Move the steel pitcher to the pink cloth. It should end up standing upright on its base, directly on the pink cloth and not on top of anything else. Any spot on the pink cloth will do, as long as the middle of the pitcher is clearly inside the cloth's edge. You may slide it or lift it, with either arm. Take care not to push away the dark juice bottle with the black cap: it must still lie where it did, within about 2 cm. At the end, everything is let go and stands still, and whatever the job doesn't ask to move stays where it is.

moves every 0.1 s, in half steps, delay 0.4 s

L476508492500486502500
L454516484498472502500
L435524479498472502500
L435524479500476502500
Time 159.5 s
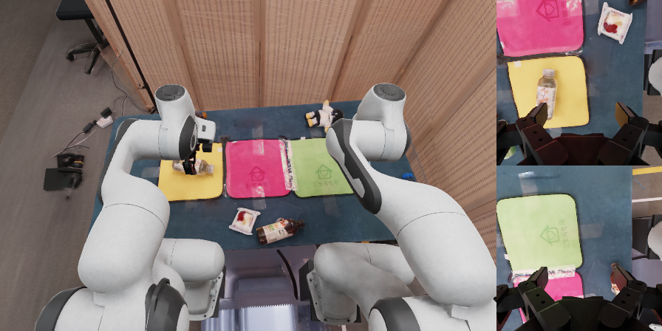C562 R577702359499600500495500400085e571619241 L451705363499600498496498400085e447619245

L437524479500478502500
L459516485500488502500
L459516487500488502500
L451520484500482502500
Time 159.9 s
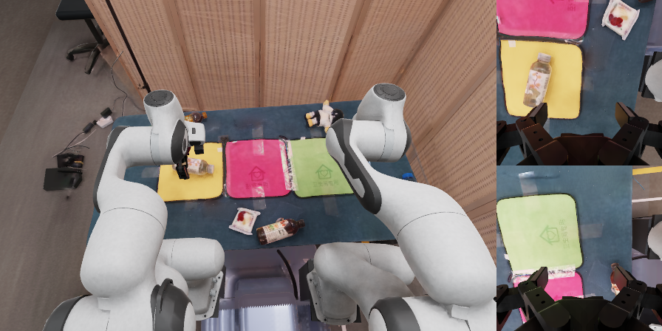C562 R577702359499600500495500400085e571619241 L440709360498600497516497401085e449620244

L431528478498478502500
L453518486500488502500
L459514489500488502500
L451518484500482502500
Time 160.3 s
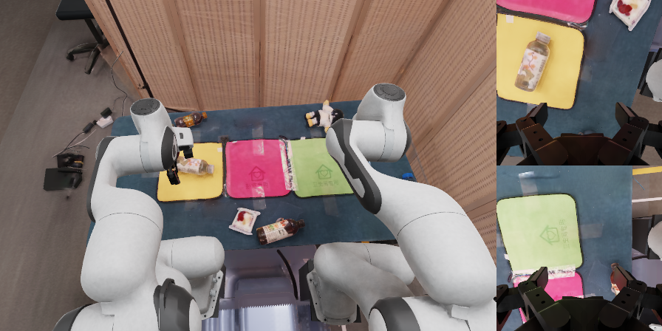C562 R577702359499600500495500400085e571619241 L430712356498600496528497404085e452621243

L429528476498478502500
L455520486500486500500
L460516491498488500500
L451518486498484502500
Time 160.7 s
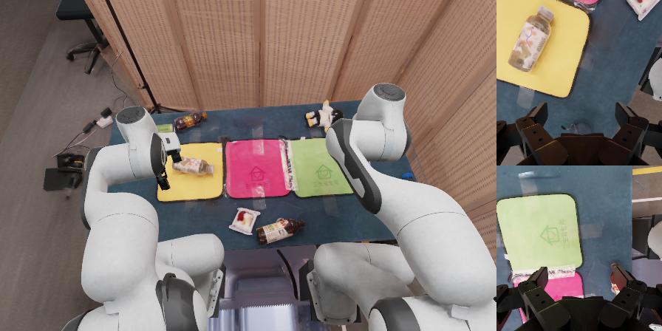C562 R577702359499600500495500400085e571619241 L419716352497600496540498408085e454620244

L429526478498478502500
L453518486500486502500
L459516487500488502500
L451520484500482502500
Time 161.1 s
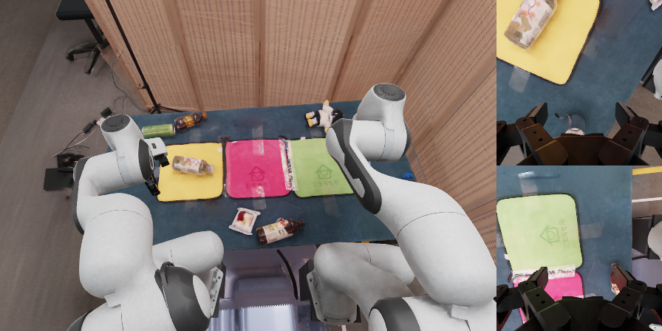C562 R577702359499600500495500400085e571619241 L409720349497600495551497414085e456619247

L431528476498478502500
L453520486498488500500
L462518493498488502500
L453524486500482502500
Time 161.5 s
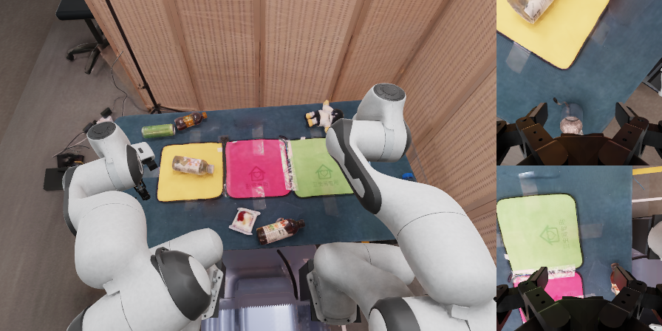C562 R577702359499600500495500400085e571619241 L398724345496600494562498421085e456617252

L433536477500478502500
L455526486500486500500
L464526492498488502500
L461536487498482502500
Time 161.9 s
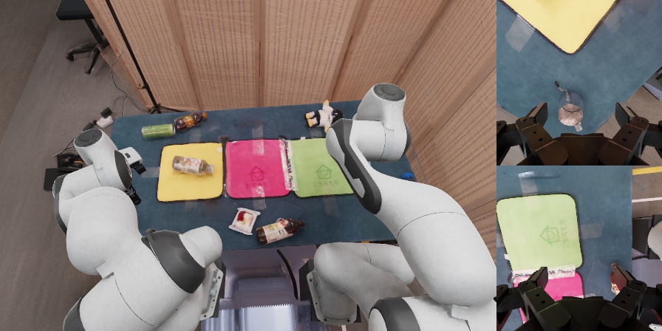C562 R577702359499600500495500400085e571619241 L388729342496600493571498429085e454615258

L448548481498480502500
L461536487498488500500
L479526498498490502500
L487528496500488502500
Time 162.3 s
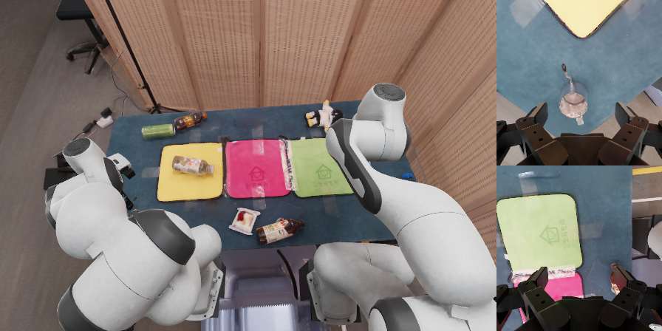C562 R577702359499600500495500400085e571619241 L379735339496600493579499439085e450613266

L486536492500490502500
L488530492500492500500
L491518497500494500500
L492514499500494500500
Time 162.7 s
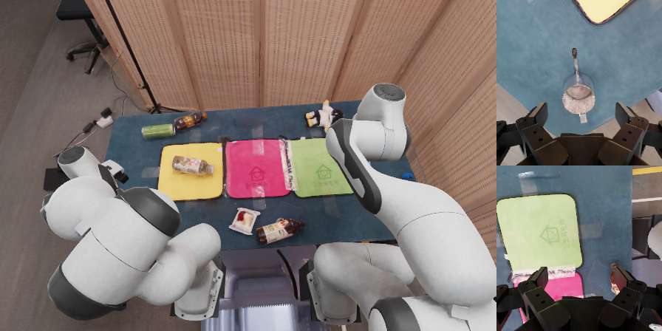C562 R577702359499600500495500400085e571619241 L374741337496600491584499446085e445611273

L494516499500494502500
L493516497
L493514497498496500500
L493514495498494500500
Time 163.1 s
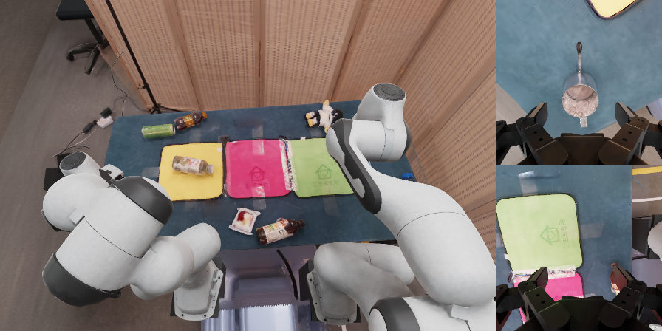C562 R577702359499600500495500400085e571619241 L372747335496600491587499451085e442611278

L494510499
L498504500
hold
hold
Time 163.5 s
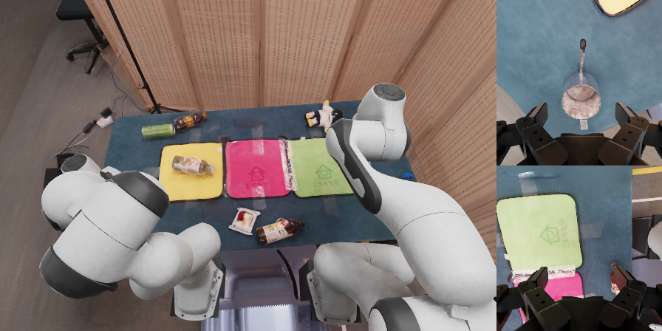C562 R577702359499600500495500400085e571619241 L371750335496599490589499454085e440611281

hold
L499520492
L497542484
L496562487
L495564493
L494552499
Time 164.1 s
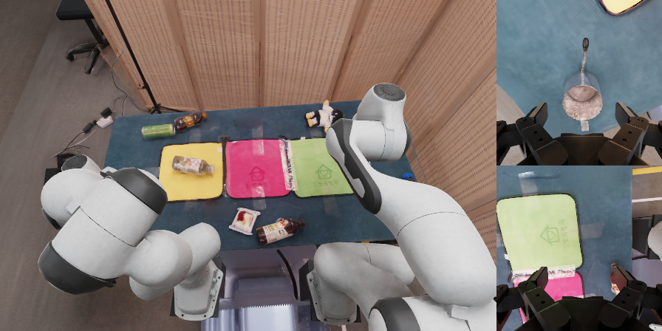C562 R577702359499600500495500400085e571619241 L370751335496599491589499455085e437612284

L496544499
L496528499
L498518500
L498506500502500500460
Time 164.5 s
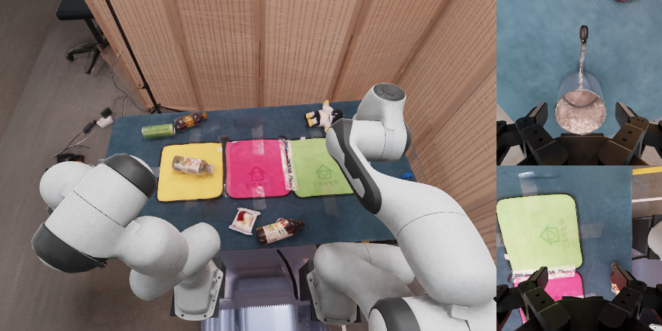C562 R577702359499600500495500400085e571619241 L370764332496599490589499455085e431613291

L498502500500500500460
L498502500500500500460
L500502500500500500460
L500492500500500498460
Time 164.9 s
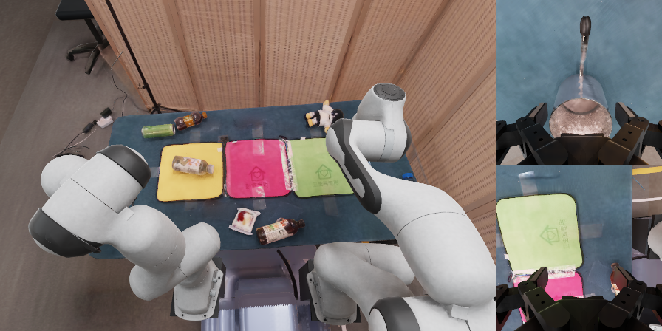C562 R577702359499600500495500400085e571619241 L370768332496599491589500455082e428615296

L500482500500500498460
L500454500500500500460
L500434502
L526432508
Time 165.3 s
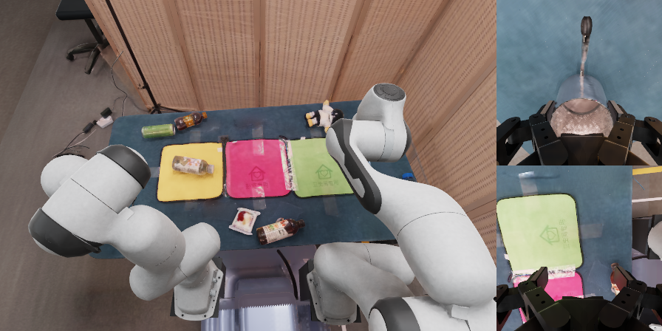C562 R577702359499600500495500400085e571619241 L369767332496599491589500455065e429614295

L548442516
L539472513
L511492504
L493504495
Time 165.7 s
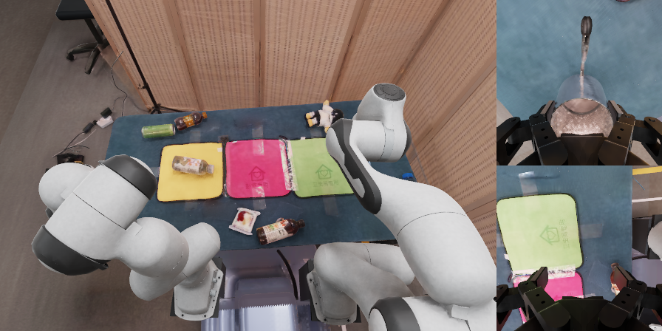C562 R577702359499600500495500400085e571619241 L370756332496600491589500455065e435612287

L496502501
hold
hold
hold
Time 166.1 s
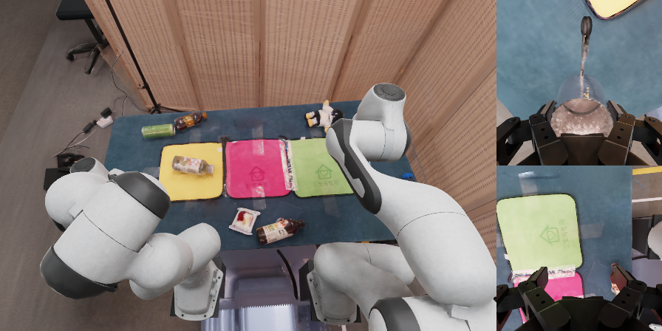C562 R577702359499600500495500400085e571619241 L375753334496600491589499455065e440611280

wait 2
L528500511
L556500520
L550500518
L543498515
L546498518
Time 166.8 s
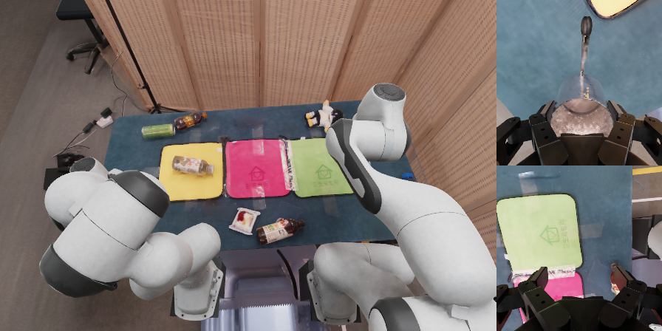C562 R577702359499600500495500400085e571619241 L376753335496599491589499455065e441611280

L572500528
L550502520
L541500515
L548500520
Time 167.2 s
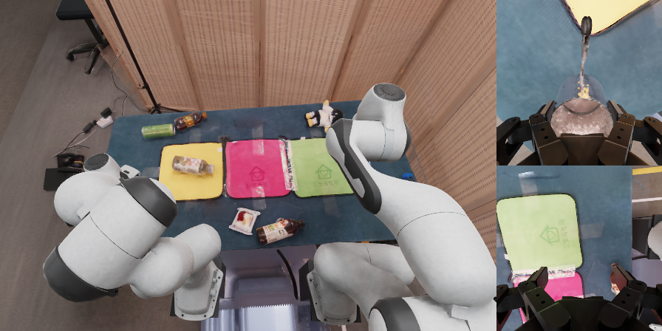C562 R577702359499600500495500400085e571619241 L387752339496599491589500455065e444611278

L574500527
L550500518
L541498515
L550498520
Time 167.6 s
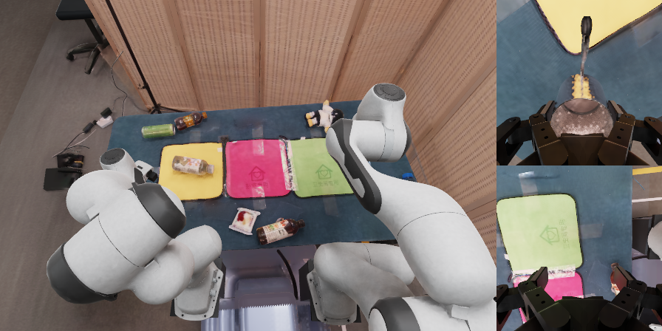C562 R577702359499600500495500400085e571619241 L398752343496599491589500455065e446611276

L574500527
L550502518
L539500515
L548500520
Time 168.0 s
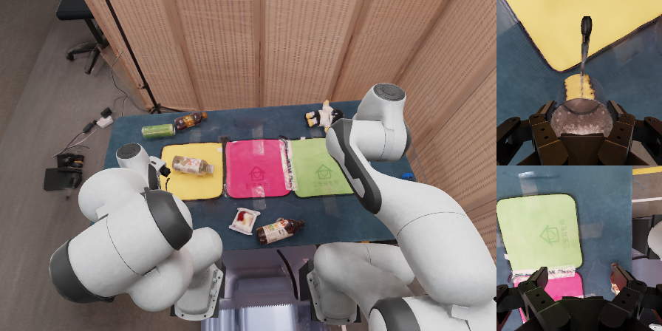C562 R577702359499600500495500400085e571619241 L409752348496599491589500455065e448611275

L574500529
L550500520
L540500517
L546502520
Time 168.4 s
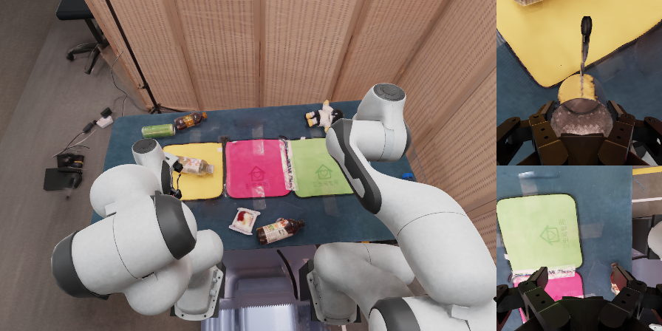C562 R577702359499600500495500400085e571619241 L420752352496600491589500455065e449611274

L572502528
L550502520
L542500517
L549500522
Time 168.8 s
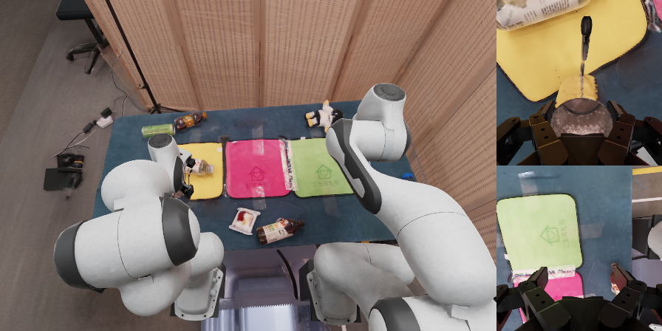C562 R577702359499600500495500400085e571619241 L431752356496600491589500455065e450611276

L574502527
L550502520
L540502517
L549500522
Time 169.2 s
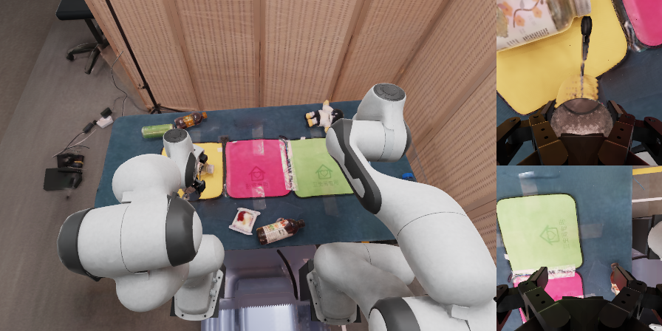C562 R577702359499600500495500400085e571619241 L442752360496600491589500455065e451611278

L572500530
L550502520
L540502517
L548502520
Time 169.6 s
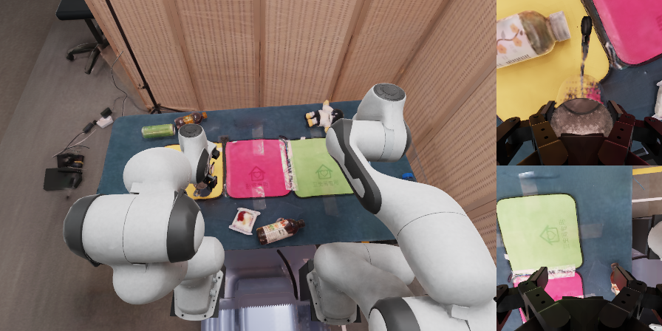C562 R577702359499600500495500400085e571619241 L452752365496600491589500455065e451611282

L574500527
L550502520
L540502517
L547502522
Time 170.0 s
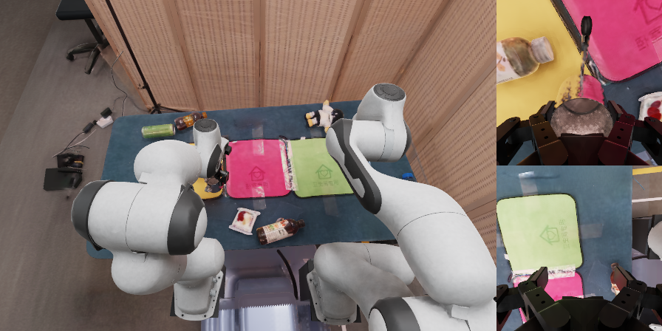C562 R577702359499600500495500400085e571619241 L463752369496600491589500455065e453611287

L572502528
L548502520
L536514518
L542524521498500500490
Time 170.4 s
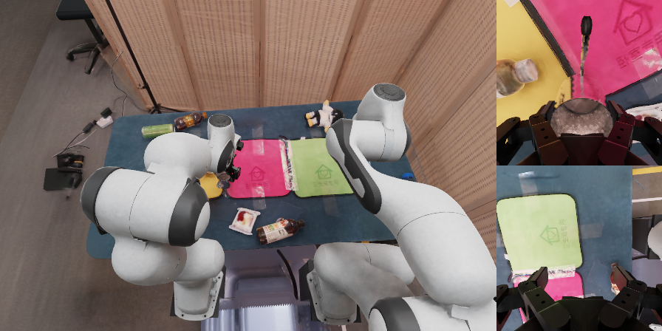C562 R577702359499600500495500400085e571619241 L474752373496600491589500455065e454612293

L563530525
L544520519
L512522510
L499532504
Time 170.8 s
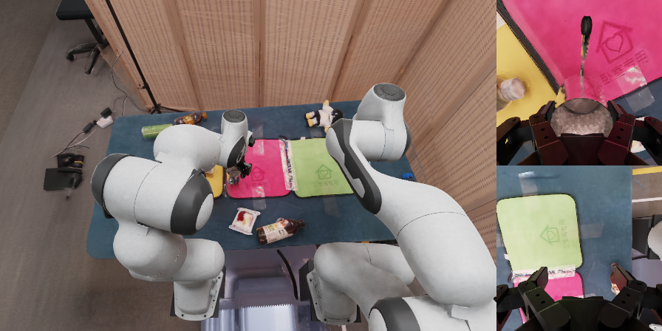C562 R577702359499600500495500400085e571619241 L485754377496599491589500454065e455613300

L505540503
L507534505
L503520506
L503516504
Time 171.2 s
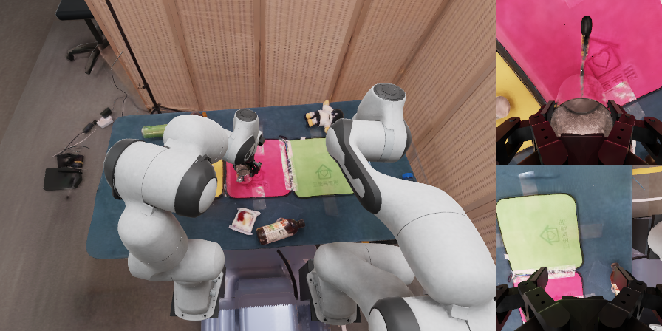C562 R577702359499600500495500400085e571619241 L491758379495599490589500454065e456616308

L502518502
L503518504
L503516504
L503516504
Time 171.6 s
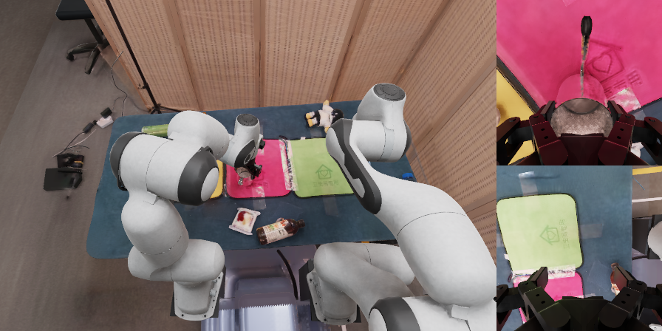C562 R577702359499600500495500400085e571619241 L492764380495599490589499454065e456618314

L502512502
L500506502
L500506502
L500506502
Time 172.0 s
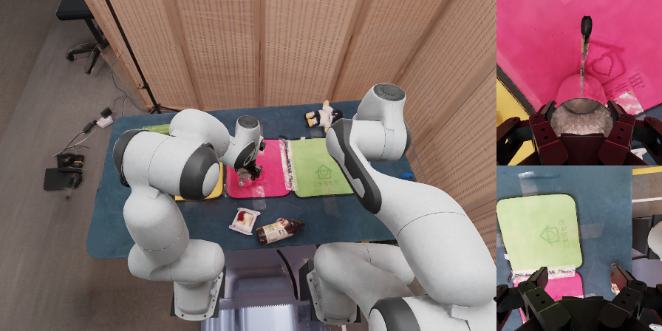C562 R577702359499600500495500400085e571619241 L492767380495599490589499454065e457619316

L500506502
L500506502
L500506502
L500506502
L500506502502500498520
L500504502502500498520
L500504500500500498520
L500502498498500500513
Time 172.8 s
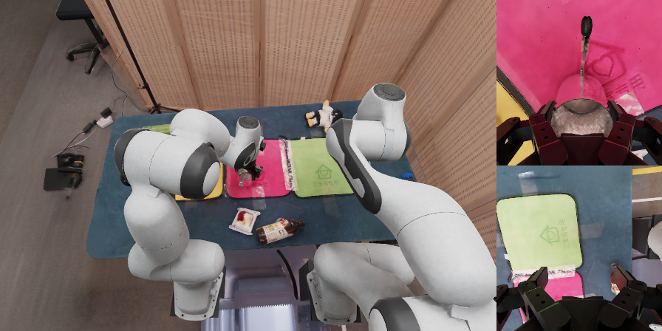C562 R577702359499600500495500400085e571619241 L492767380495599490589500454065e457619316

L500480500
L500460502
L500430498
L499414496
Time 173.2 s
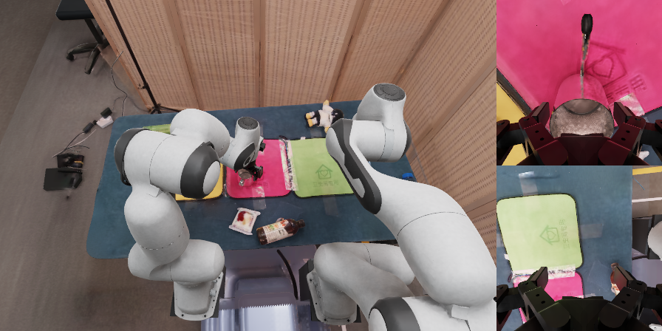C562 R577702359499600500495500400085e571619241 L492767380496599490589499454083e457619316

L499416494
L499426496
L499462496
L500490498
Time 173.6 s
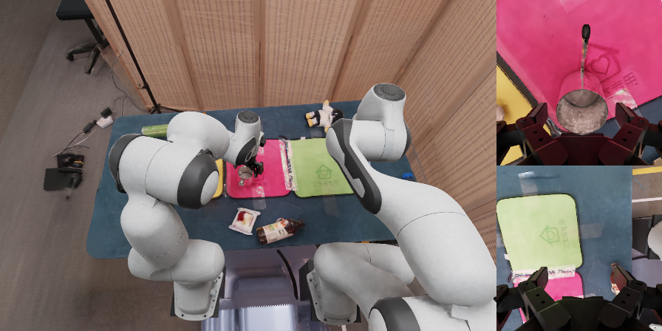C562 R577702359499600500495500400085e571619241 L492755381496599491589500454085e456616308

L500506498
L500504500
hold
hold
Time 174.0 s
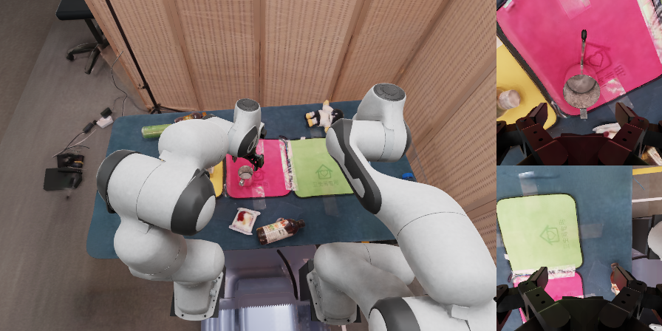C562 R577702359499600500495500400085e571619241 L492745380496599490589499454085e456613299

hold
hold
hold
hold
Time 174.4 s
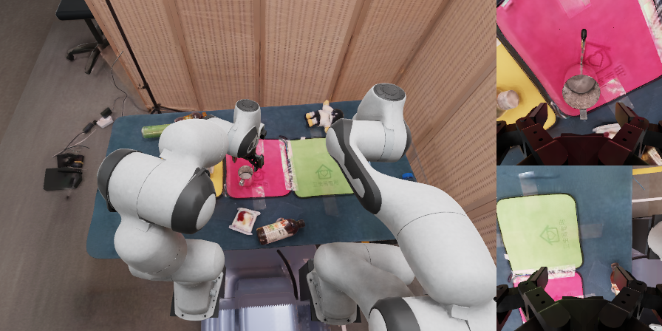C562 R577702359499600500495500400085e571619241 L492746380496599490589499454085e456613299

hold
hold
hold
hold
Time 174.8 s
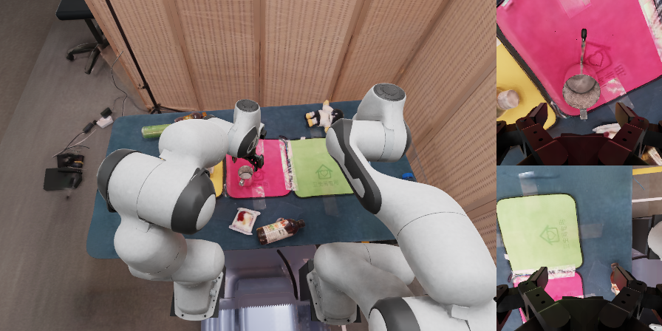C562 R577702359499600500495500400085e571619241 L492746380496599490589499454085e456613299

hold
hold
hold
hold
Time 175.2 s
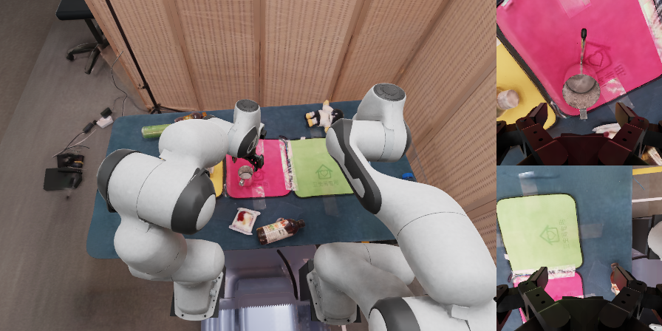C562 R577702359499600500495500400085e571619241 L492746380496599490589499454085e456613299

done
